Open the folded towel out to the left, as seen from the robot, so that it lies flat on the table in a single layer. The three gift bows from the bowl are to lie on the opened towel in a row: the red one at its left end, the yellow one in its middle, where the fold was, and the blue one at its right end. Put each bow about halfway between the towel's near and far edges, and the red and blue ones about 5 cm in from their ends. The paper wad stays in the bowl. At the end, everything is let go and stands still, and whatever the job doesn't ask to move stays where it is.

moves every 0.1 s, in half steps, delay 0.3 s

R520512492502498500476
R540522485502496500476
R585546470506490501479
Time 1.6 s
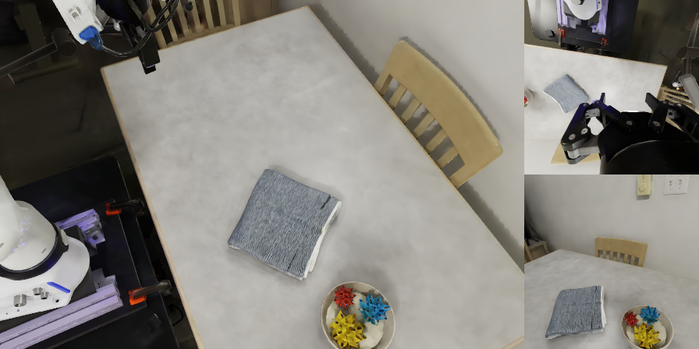C559 R441635398490599512447485583088e359561310

R623566456508486502489
R650584446509484504500
R663594443509482504500
R665598443507480504500
R666596447507478504500
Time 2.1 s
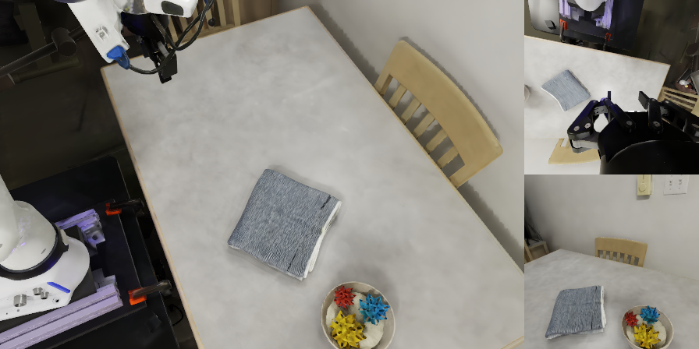C559 R452640394489598515444482581064e364559312

R667594452507478504500
R668594454507478504500
R669596459509480504500
R669600460511480505500
R669604460511480505500
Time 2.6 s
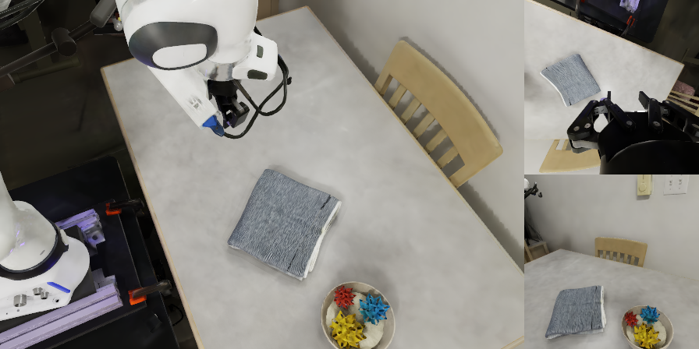C559 R479659382485597519436476573064e386556322

R669608460511480505500
R667616462511480505500
R664620463511480505500
R654628465513480505500
R647632468513478505500
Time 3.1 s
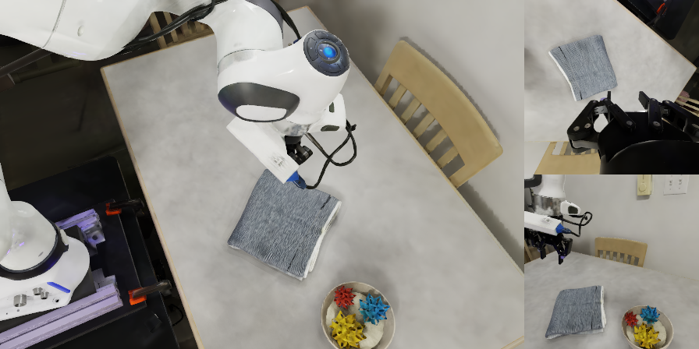C559 R506678372480595523429470564064e414562334

R627628473513482507500
R611624482511484505500
R583608494509490504500
R563594502508492502500
R541566509506496501500
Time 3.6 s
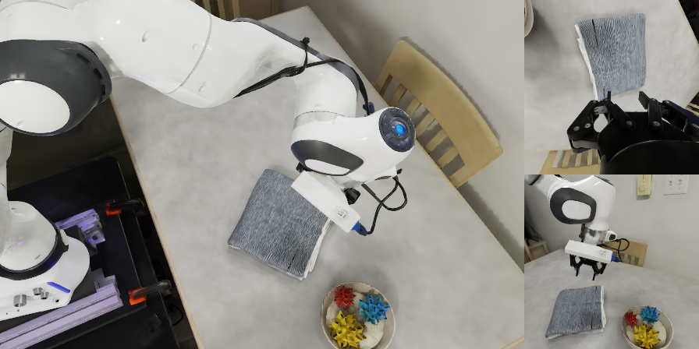C559 R530702363476594525424465555064e441580340

R530542511506496501500
R524518512506498499500
R521502509506498499500
R517492508507498497500
R513490505506498499500
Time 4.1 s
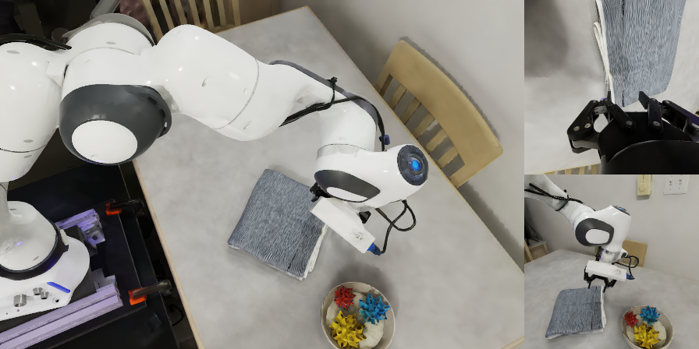C559 R537720362473593525423463552064e453594341

R511490505
R509492506
R507494504
R503498503
hold
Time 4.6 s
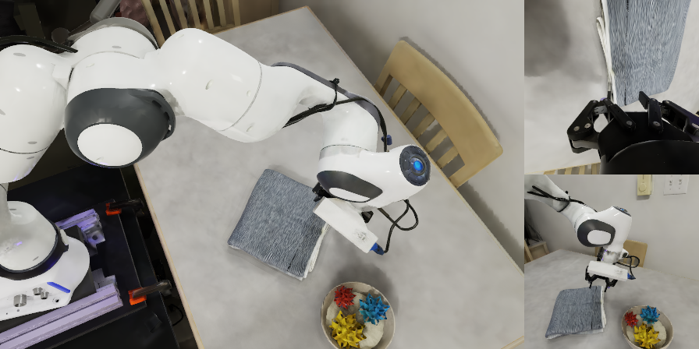C559 R539720362473593526422463551064e454596341

hold
hold
hold
hold
hold
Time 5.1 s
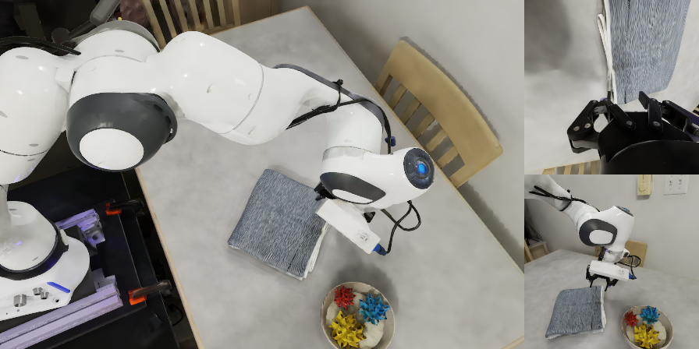C559 R539719362473592528422462550064e454597340

hold
R498518502
R497536503
R492550506
R492560508
R491554510
R489544512
R490528510499502494500
R490518508499502494500
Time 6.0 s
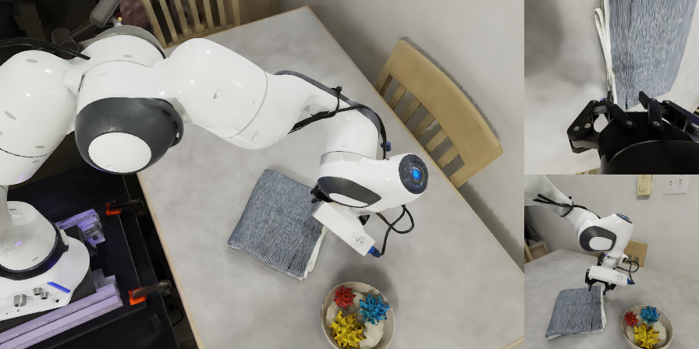C559 R537725364471591528423460549064e455599341

R493510503497502493460
R494506501497500495460
R494504499497500495460
R492508498497500495460
R488512497497500497460
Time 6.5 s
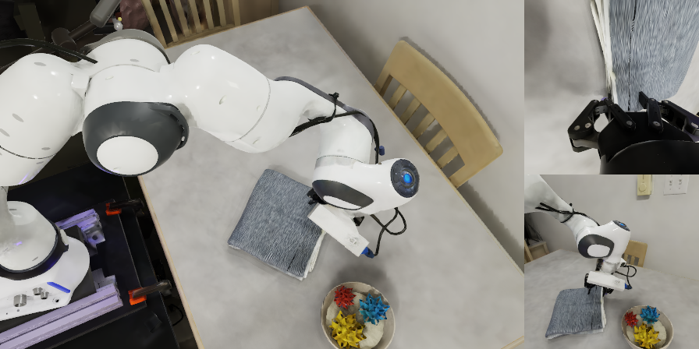C559 R536730366471591529423460549057e456601341

R486516497497500497465
R484520496497500497473
R484522496496500499479
R485524495496500499482
R485524495496500499484
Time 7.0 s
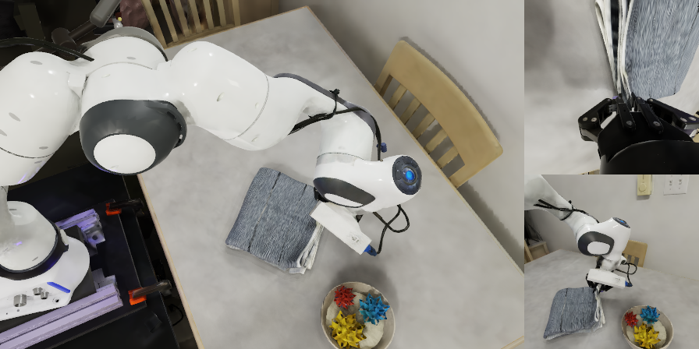C559 R537728366472592529422461549019e456600341

R485524495497500497485
R487524493495500497486
R487526493495502497487
R488526491495502497489
R488526491495502497489
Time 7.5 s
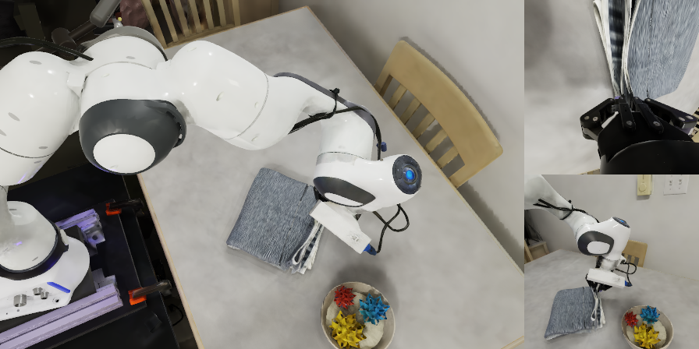C559 R537727366472591529422460549011e456600341

R488526491495502497489
R488526491495502497490
R488526491495502497490
R488526491495502497490
R488526491495502497490
R486522491495502497490
R485518493495502497490
R485512493495502497490
R483508492495502497490
R483502494495502497490
R483494494495502497490
R480482496495502497490
R479470495495502497490
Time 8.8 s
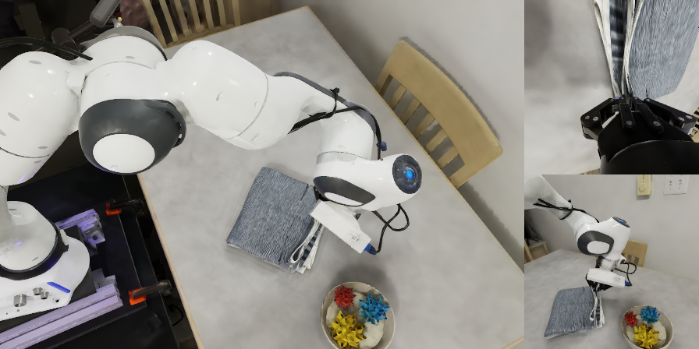C559 R537727367472591529422460549010e456599341

R479474495495502497490
R480478496494502499490
R481484494494502499490
R483488494494502499490
R483490494494502499490
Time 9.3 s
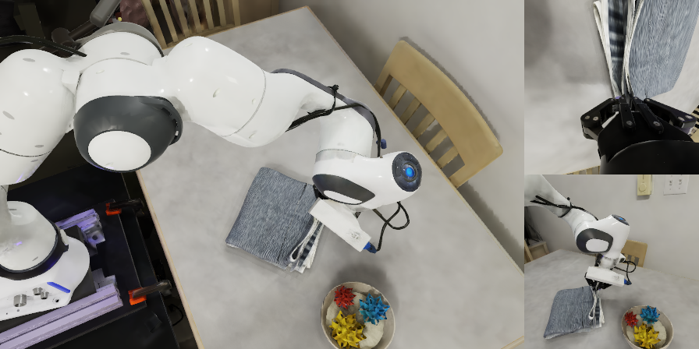C559 R537725367472591530422460549010e455598341

R483490494494502499490
R485490493494502499490
R488494491494502499490
R492498492
R495502493
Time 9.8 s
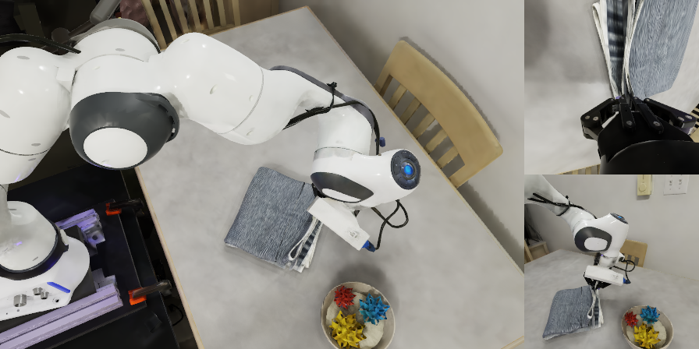C559 R535724367472591530422461549010e454596341

R501504496
R503504497
R504504499
R504504501
R506504501
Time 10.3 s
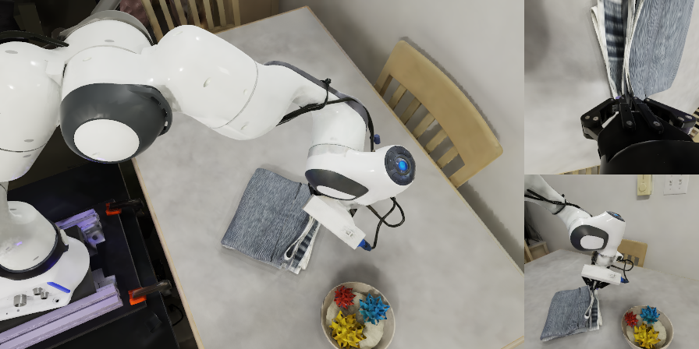C559 R534723366473592528422462550010e452594342

R506504501
R506504501
R506504501
R506502501
R503480503
R501458506
R491416510
R478378516
R465346519
R453332518500500500490
R447330515497500497490
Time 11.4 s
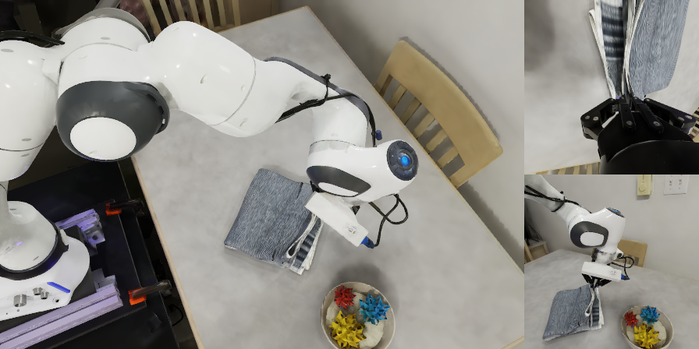C559 R535718367474593527422464551010e451591342

R444332510495500495490
R447340506492500490490
R451346501491500488490
R451356501489500485490
R451364501489500485490
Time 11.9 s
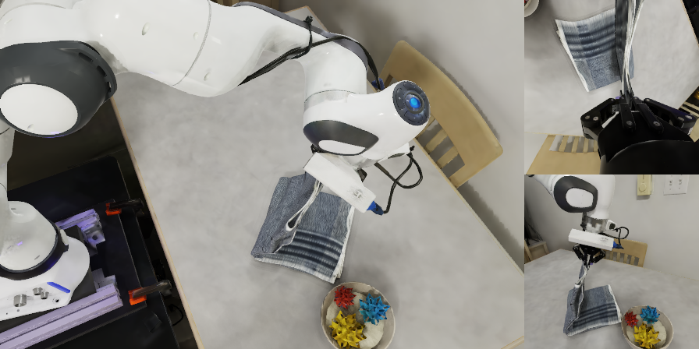C559 R534690370479595525420469551010e439578340

R441382509489500485490
R430396517487500485490
R413424530489500485490
R403448539489500483490
R395484546491500484490
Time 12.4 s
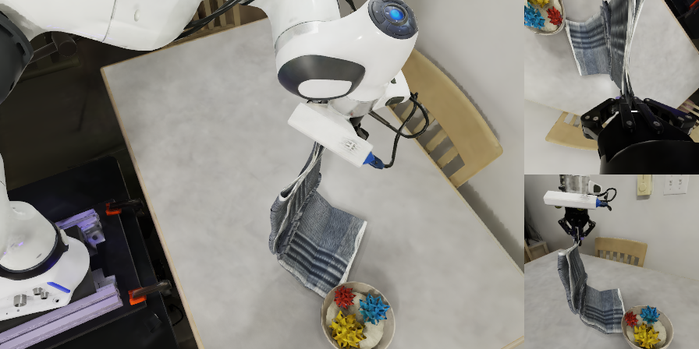C559 R530664372491598517417483553010e423566338

R390508549493500486490
R394528552494500488490
R398538551494500488490
R404542552494498488490
R406546552494498488490
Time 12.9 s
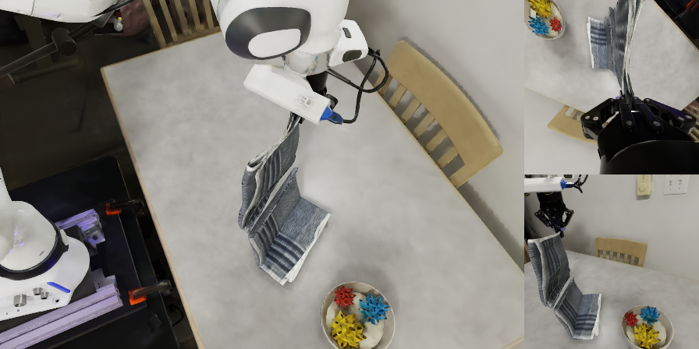C559 R516657381500600509416495554010e408559335

R408550555496500489490
R408554555496500489490
R407562557496500491490
R407566557496500491490
R409576557496500491490
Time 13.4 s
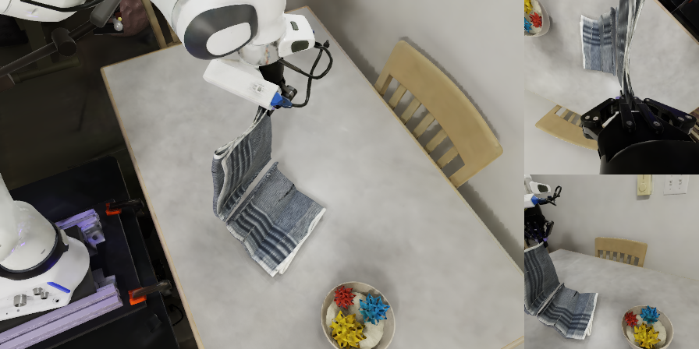C559 R501667393507600505416503554010e401557334

R411584560494500490490
R413596560492500488490
R416606561492500488490
R419616558492500488490
R424622555492502488490
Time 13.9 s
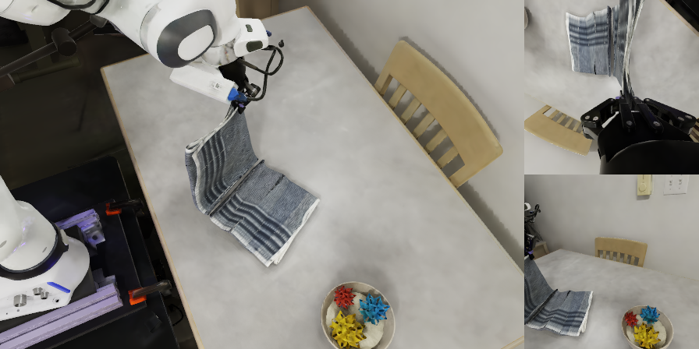C559 R485681406514599502416511553010e399557337

R427624551492502490490
R427626549494502490490
R434616545495502493490
R444604541495502495490
R466578533
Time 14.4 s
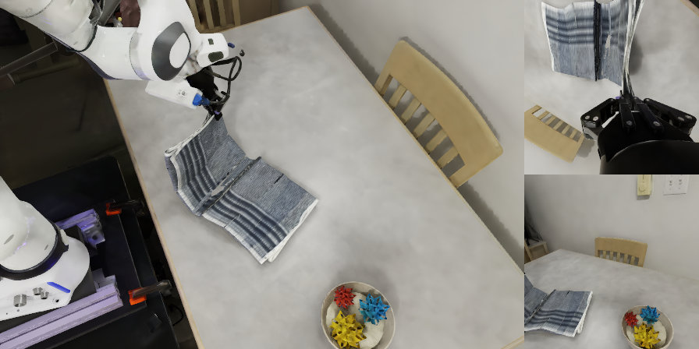C559 R469701417523597496417522552010e405561347

R482558527
R498536518
R506520510
R511508505
R510504502
